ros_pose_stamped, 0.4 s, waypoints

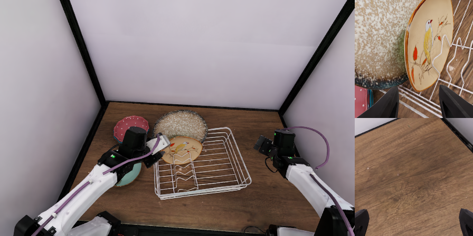R 370 -349 153, 74 -23 -63, -40 -90 -14, 88. L 287 143 203, 62 -48 -62, -75 -59 -29, 39. Camera -130 61 859, 67 2 -74, 6 -100 2
right_pose: {position: {x: 0.3696, y: -0.3489, z: 0.1533}, orientation: {x: 0.876, y: -0.217, z: 0.429, w: 0.026}}
right_gripper: {position: 0.0878}
left_pose: {position: {x: 0.2869, y: 0.1431, z: 0.2030}, orientation: {x: 0.782, y: -0.448, z: 0.429, w: 0.058}}
left_gripper: {position: 0.0393}

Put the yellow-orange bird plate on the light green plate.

right_pose: {position: {x: 0.3696, y: -0.3489, z: 0.1533}, orientation: {x: 0.876, y: -0.217, z: 0.430, w: 0.026}}
left_pose: {position: {x: 0.3102, y: 0.1297, z: 0.2179}, orientation: {x: 0.755, y: -0.469, z: 0.458, w: 0.005}}
left_gripper: {position: 0.0401}
